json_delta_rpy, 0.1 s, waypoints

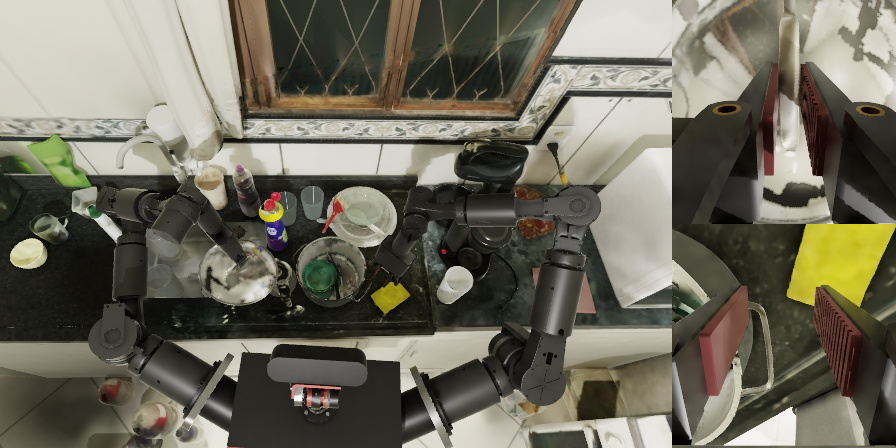R 321 -159 278, 1 10 -99, -60 -80 -9, 39. L 297 251 415, 6 -6 -100, -66 -75 0, 12. Camera -131 -18 1432, 48 1 -88, 5 -100 2

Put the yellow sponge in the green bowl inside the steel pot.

{"right": {"position": {"x": -10.9, "y": -41.1, "z": -11.0}, "rotation": {"roll": -5.2, "pitch": 0.7, "yaw": -13.0}, "grip": 0.47}, "left": {"position": {"x": -0.5, "y": -0.3, "z": 0.7}, "rotation": {"roll": -0.5, "pitch": 0.0, "yaw": -0.3}, "grip": 0.00}}
